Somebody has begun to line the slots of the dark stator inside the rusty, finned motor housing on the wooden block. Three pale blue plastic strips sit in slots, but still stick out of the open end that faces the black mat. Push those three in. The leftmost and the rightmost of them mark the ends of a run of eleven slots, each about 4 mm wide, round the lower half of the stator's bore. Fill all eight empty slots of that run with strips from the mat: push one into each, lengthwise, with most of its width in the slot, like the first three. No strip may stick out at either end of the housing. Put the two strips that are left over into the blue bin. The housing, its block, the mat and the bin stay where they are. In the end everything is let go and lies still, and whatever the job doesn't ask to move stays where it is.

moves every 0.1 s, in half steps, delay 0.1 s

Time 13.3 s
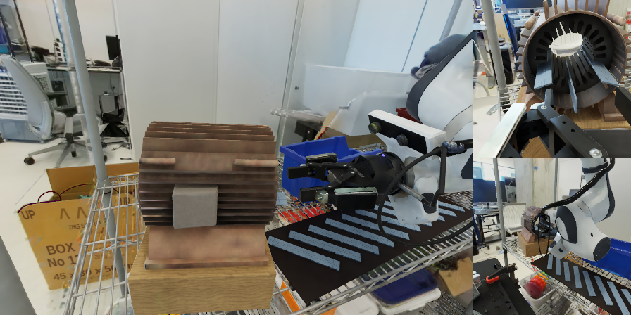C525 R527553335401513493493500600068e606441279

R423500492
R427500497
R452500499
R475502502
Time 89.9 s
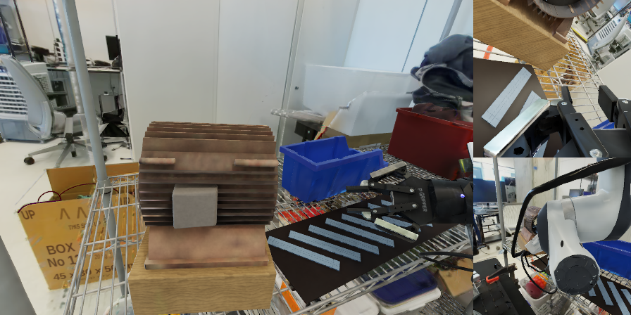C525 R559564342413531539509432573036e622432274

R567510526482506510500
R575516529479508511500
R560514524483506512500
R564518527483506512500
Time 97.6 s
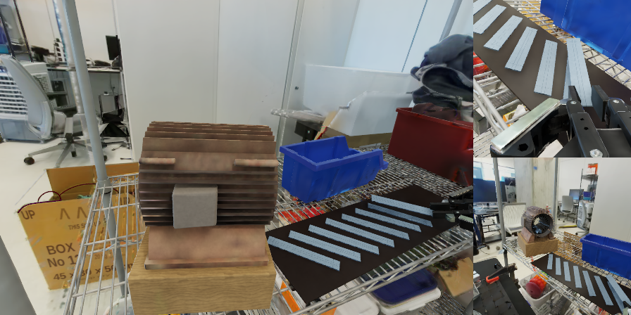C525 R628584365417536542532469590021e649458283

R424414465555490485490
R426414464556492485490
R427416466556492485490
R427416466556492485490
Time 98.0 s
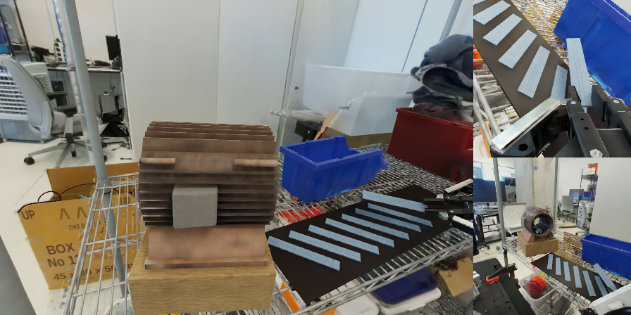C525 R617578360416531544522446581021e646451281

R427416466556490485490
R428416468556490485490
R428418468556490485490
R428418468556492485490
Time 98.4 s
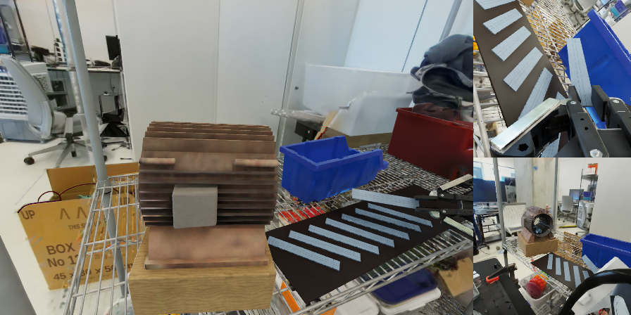C525 R606572355414527544511426566021e644445279

R428418468557492486490
R428418468557490486490
R430418469558490488490
R431420471558490488490
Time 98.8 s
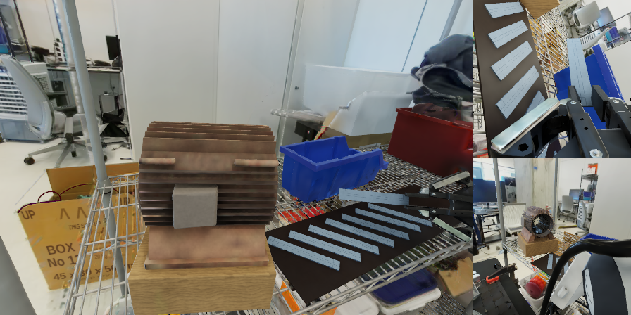C525 R594568349413523543500412547021e640441277

R431422471558492488490
R431426471558492488490
R431426471558490488490
R431428471558490488490
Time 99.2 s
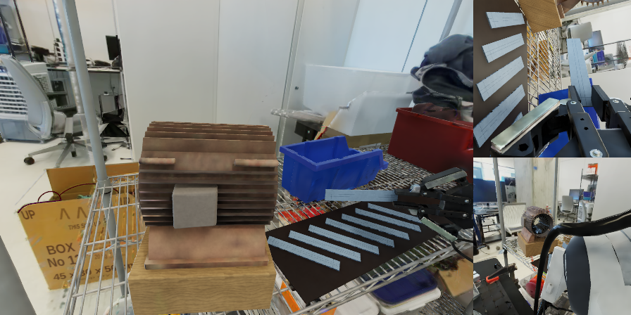C525 R583563344411518541491403523021e637438276

R431428471558490488490
R430428473560492487490
R425432473556492489490
R427436477553494492490
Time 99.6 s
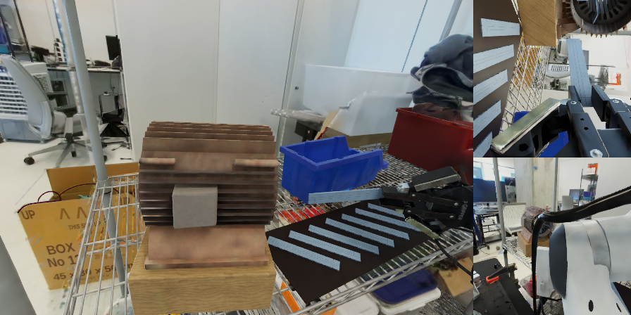C525 R572560339408515538483401498021e634436276

R436442482543496495490
R446450491532500499490
R458456498523502503490
R467460503518504506490
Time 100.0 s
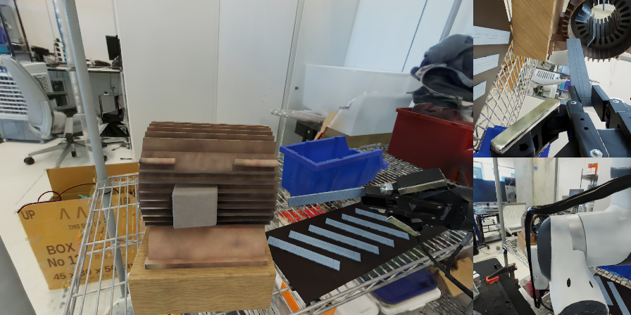C525 R562558336407512535481404482021e630435276

R475464507516504506490
R480468509514506507490
R482470510514506507490
R482472510512506508490
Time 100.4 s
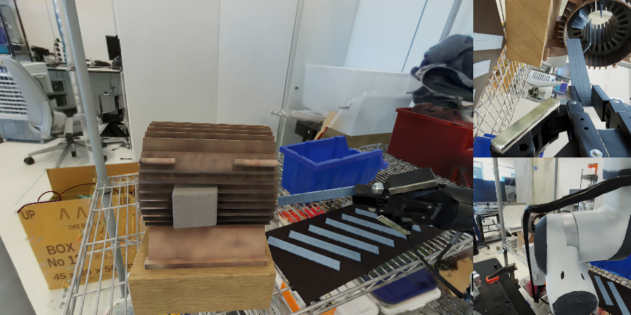C525 R557557335406511534481404478021e628436276

R482472510512506508490
R481474512511506506490
R487472514511506506490
R492472517511506506490
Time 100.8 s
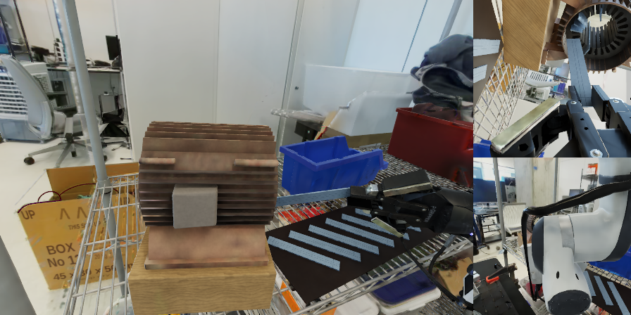C525 R554557334406509534482404478021e627436277

R496470517511506506490
R500470520511506506490
R500470520511506504490
R500470520511506504490
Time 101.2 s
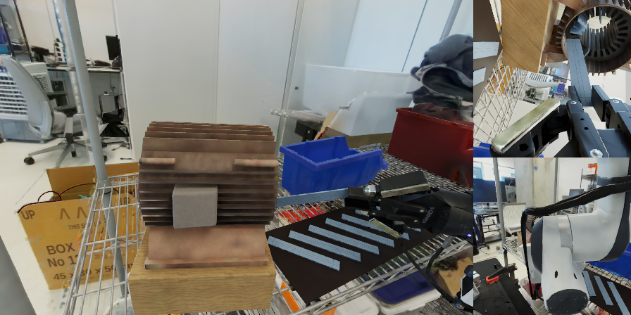C525 R553557334406509534483404477021e627437277

R500474515508504503490
R501480508505502502490
R502486504
R503490501
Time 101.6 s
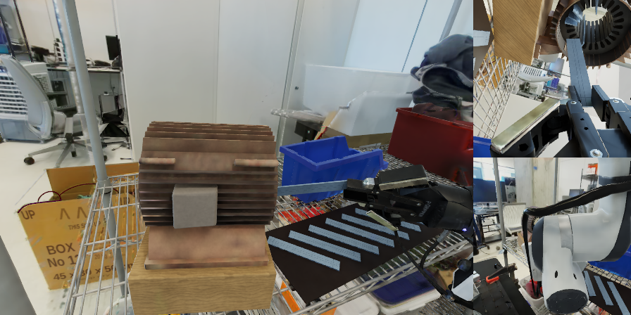C525 R553554336407505536485405474021e627437277

R502494499
R503496497
R502500495
R502502495
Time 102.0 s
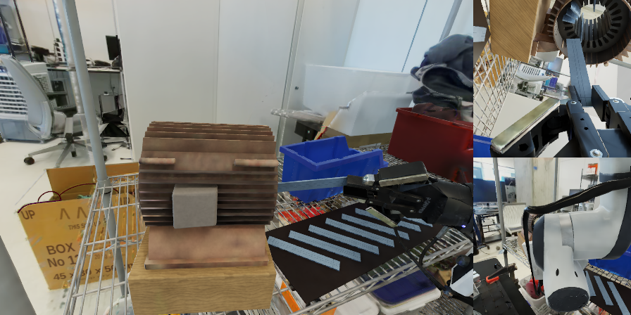C525 R553553337407505536484405473021e627436277

R502502495
R502502495
hold
hold
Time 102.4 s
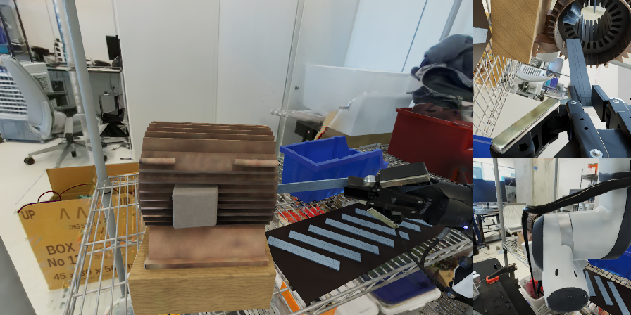C525 R553553336407505536484405473021e627436277

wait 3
R489504505
R477510508498498501490
R466512508
R462514508499498503490
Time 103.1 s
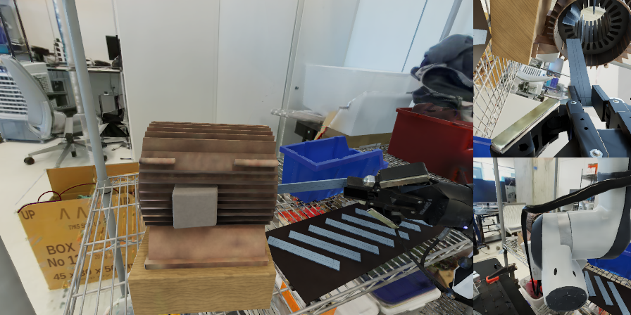C525 R552553336407506536484405473021e626436276

R461516510498498505490
R463520511
R472522512
R475524513
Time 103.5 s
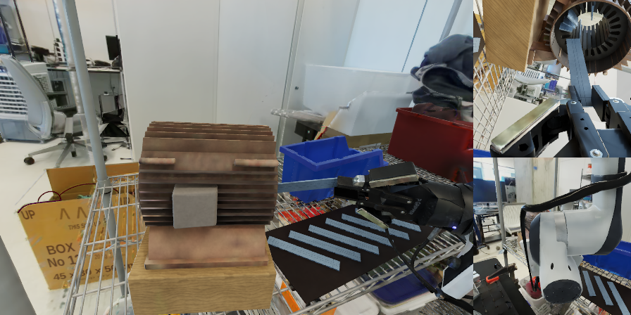C525 R548553335406505535485405474021e624436277

R477522512500500504490
R479520511
R479520511
R478520509500500504490
